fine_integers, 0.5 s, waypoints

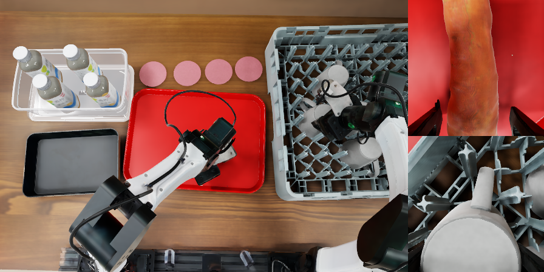R 389 -301 105, 30 29 -91, 66 -75 -2, 66. L 261 31 22, -1 1 -100, -87 -50 0, 55. Camera 145 5 880, 23 2 -97, 2 -100 -2
38930,-30118,10505,-27303,-10276,-5864,6586,26134,3139,2187,-27110,15711,237,5512

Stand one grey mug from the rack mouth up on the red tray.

39243,-30158,18532,-27298,-10155,-5813,2504,26153,3162,2175,-27108,15691,237,0
